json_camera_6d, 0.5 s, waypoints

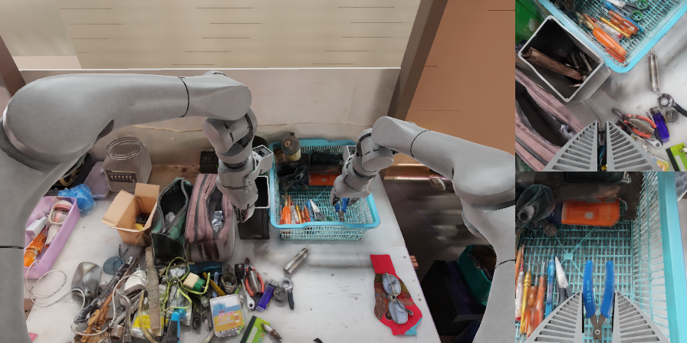R 268 100 1066, -1 46 89, 100 -1 1, 39. L -40 118 878, 2 61 80, 68 57 -46, 8. Camera 883, 0 -73 -68
{"right": {"position": [0.268, 0.100, 1.066], "rotation": [-0.011, -0.888, 0.460, 1.000, -0.005, 0.013], "gripper": 0.039}, "left": {"position": [-0.040, 0.118, 0.878], "rotation": [0.731, -0.553, 0.399, 0.682, 0.572, -0.457], "gripper": 0.008}}

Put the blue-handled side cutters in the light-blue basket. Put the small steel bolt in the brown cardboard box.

{"right": {"position": [0.270, 0.117, 1.083], "rotation": [-0.017, -0.887, 0.462, 1.000, -0.013, 0.011], "gripper": 0.022}, "left": {"position": [-0.068, 0.106, 0.879], "rotation": [0.755, -0.534, 0.381, 0.656, 0.595, -0.465], "gripper": 0.005}}
